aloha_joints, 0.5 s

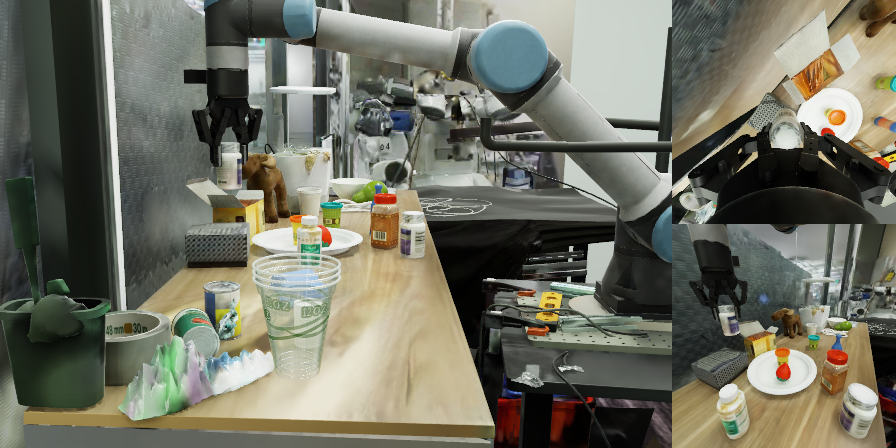R joints -181 -43 33 -80 -90 44, 800 118 185, 1 0 -100, -71 -70 -1, 43. Camera 521 1357 307, 7 -98 -19, -100 -7 0
[-3.162, -0.753, 0.571, -1.395, -1.568, 0.770, 0.50]

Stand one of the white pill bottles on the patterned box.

[-3.136, -0.686, 0.603, -1.489, -1.568, 0.797, 0.03]
